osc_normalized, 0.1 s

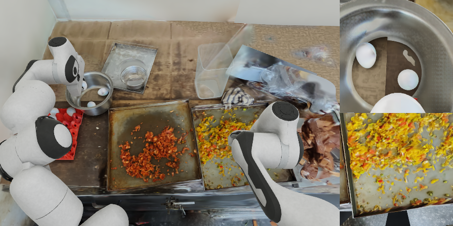R 330 -267 319, 1 1 -100, 0 -100 -1, 78. L 670 483 207, 0 0 -100, -99 -11 0, 43. Camera 2 20 1164, 48 3 -88, 4 -100 -1

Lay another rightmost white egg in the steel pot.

[0.000, 0.000, 0.000, 0.000, 0.000, 0.000, -1.00, 0.021, -0.074, -0.108, 0.000, 0.000, 0.000, -0.03]
